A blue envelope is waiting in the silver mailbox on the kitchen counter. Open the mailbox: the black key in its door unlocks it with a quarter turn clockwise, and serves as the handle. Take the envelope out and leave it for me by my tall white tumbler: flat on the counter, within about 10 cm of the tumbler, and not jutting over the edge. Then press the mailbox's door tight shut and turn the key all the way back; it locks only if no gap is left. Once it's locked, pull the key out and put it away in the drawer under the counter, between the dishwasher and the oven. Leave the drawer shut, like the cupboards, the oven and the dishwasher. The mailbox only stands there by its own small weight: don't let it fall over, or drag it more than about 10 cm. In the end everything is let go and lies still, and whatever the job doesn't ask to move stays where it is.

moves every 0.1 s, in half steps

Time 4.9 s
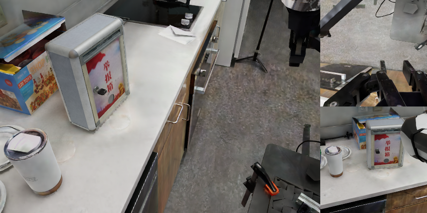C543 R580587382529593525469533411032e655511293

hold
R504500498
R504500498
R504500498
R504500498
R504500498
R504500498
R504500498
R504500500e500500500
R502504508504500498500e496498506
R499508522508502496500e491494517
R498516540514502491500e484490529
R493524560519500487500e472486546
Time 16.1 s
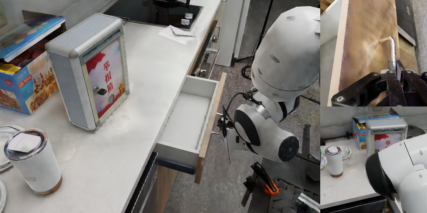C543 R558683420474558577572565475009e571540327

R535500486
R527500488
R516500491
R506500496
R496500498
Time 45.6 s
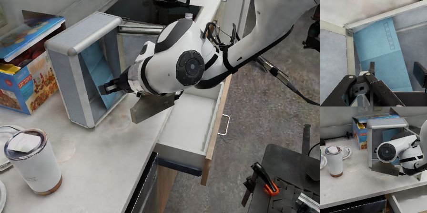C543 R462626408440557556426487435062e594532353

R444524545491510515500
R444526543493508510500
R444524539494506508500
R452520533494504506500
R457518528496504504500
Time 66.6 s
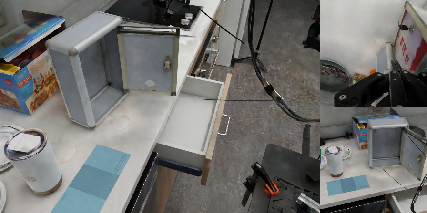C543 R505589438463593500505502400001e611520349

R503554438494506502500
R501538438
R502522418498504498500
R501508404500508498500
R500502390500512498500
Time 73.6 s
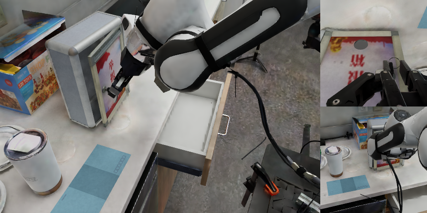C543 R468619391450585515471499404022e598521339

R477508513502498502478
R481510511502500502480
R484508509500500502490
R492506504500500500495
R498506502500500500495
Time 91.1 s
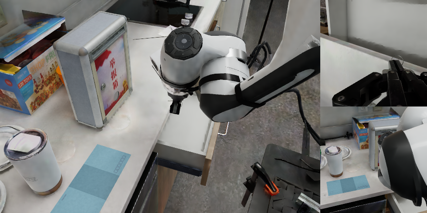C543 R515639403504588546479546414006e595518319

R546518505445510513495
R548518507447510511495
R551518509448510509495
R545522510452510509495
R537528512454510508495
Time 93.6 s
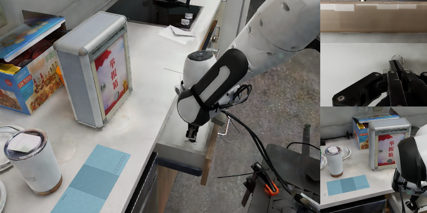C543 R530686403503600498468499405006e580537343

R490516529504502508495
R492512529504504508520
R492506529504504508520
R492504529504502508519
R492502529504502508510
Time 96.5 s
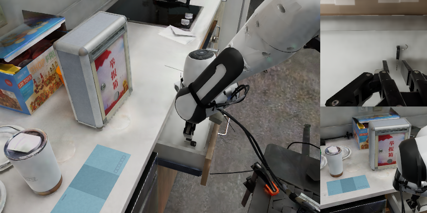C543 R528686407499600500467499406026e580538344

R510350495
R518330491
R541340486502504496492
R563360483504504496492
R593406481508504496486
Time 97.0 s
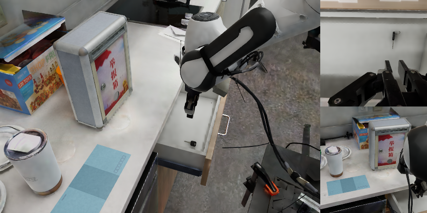C543 R528658410498600501469501405017e592524337

R613446482510506495492
R619474482510506495494
R617488484514504497493
R613492486514504497493
R611492486516504499494
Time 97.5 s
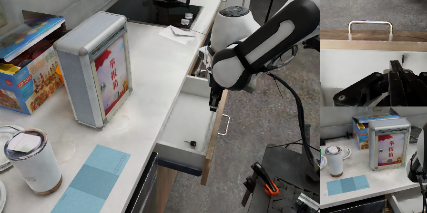C543 R547655411501600508468508405003e603517334

R583488483512504501500
R581492482512502503500
R583498481512502503500
R587504483512502503490
R583526479510502503497
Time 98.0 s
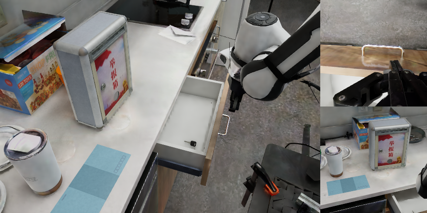C543 R563656411502599515469515406002e610514333

R571546476508504504498
R559554477506502502500
R545570482
R537582488504500502500
R530592492
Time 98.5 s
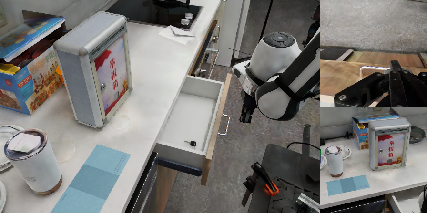C543 R572667407501598517467517407001e607516336

R518600497506500504500
R506604502510498503500
R500586502510498503500
R482572507508498504500
R465560516508500506500
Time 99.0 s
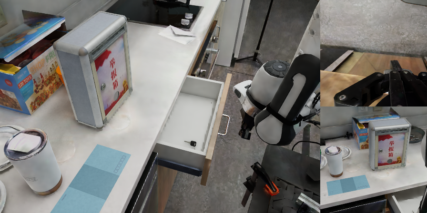C543 R573683407499598522469521407001e596525345

R439538529506502508500
R424524534506504508500
R410514539507504512500
R404508539507502516500
R414506533505502516500
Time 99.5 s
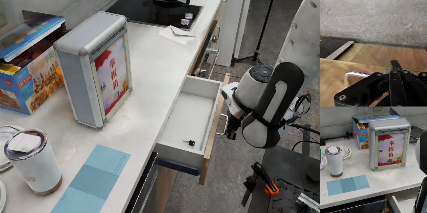C543 R562686411495597525469522407001e591531348

R400504537507500522500
R390502542509498526500
R386502544510496528500
R382500546512496527500
R380500547510496530500
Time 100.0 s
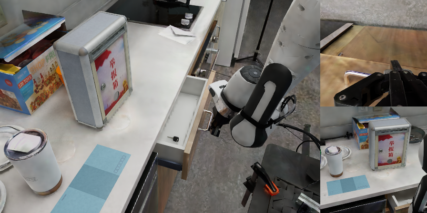C543 R548687416485595528469522408001e590535353

R382500546510496530500
R386498544510496528500
R396498542507498524500
R408498537507498520500
R424496532505498518500
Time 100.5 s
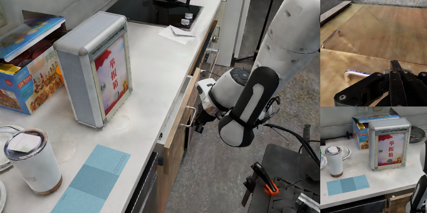C543 R531687422473591531469523408001e587541358

R433496528505500514500
R443496523503500512500
R451496521503500510500
R453496519502500508500
R457494516502500508500
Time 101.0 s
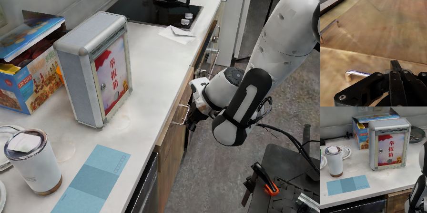C543 R525687425470590533468523408001e586544359

R461494514500500508500
R461494512500500506500
R461494512
R463494512
R466494510
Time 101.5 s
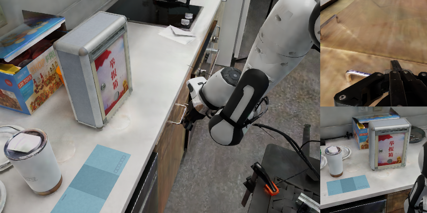C543 R522687426469589533468523408001e585546359

R472494510
R476494507
R478494507
R478494505
R480494505
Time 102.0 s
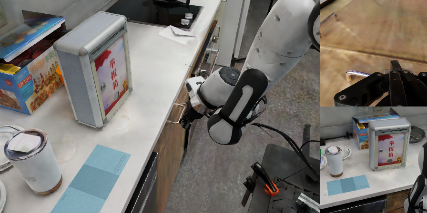C543 R521687426468589533468522408001e585546360

R484494505
R490494503
R496496502
R498496500
R498496500
R498496500
R498496500
R498496500
R498496500
R498496500
R498496500
R498496500
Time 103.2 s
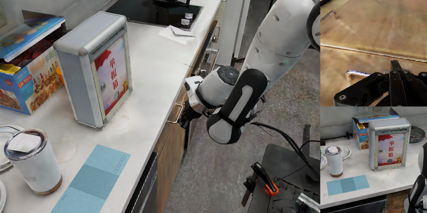C543 R519687427468589533468522408001e585546360

R508492496502500500514
R515486489502500500513
R535468472502500502540
R554446461502502502540
R567424444500502500540
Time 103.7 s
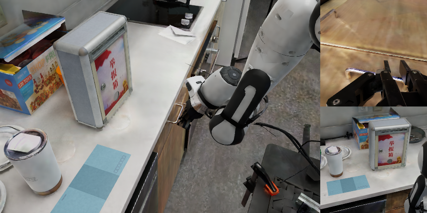C543 R520684425466588533468523408026e586544358

R576408428500502498540
R576420428498502496540
R578442428496502494540
R571472442494502494539
R564496456494502494530
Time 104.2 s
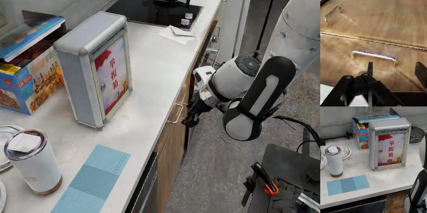C543 R524670418464587535468524408072e591532351

R556510467494504492521
R551516473496504492512
R549516477496504494500
R545516478496504494500
R539512480496502494500
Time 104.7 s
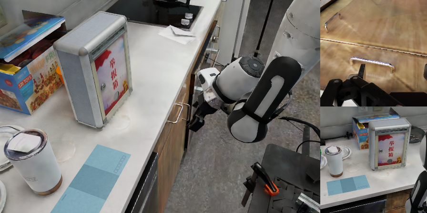C543 R528671416466588534468523408088e592531350

R527504487
R514498493
R504496498
hold
hold
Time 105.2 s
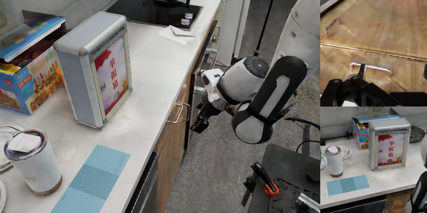C543 R531671414467588533468522408088e593529349

R498504502
R498504502
R498504502
R498504502
R498504502
R498504502
R498504502
R498504502
R498504502
R498502502
R498502504
R498502504
R496502504
R498502502
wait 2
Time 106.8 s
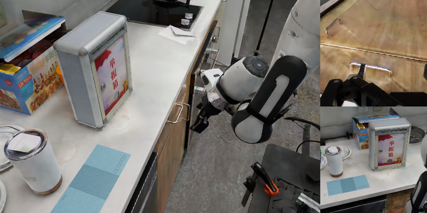C543 R531671414467589533468522408088e593529349

hold
hold
hold
hold
hold
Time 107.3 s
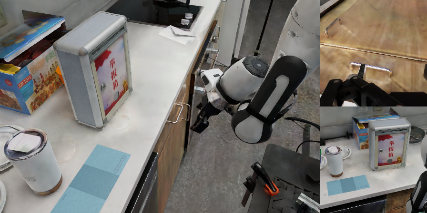C543 R531671414467589533468522408088e593529349

done
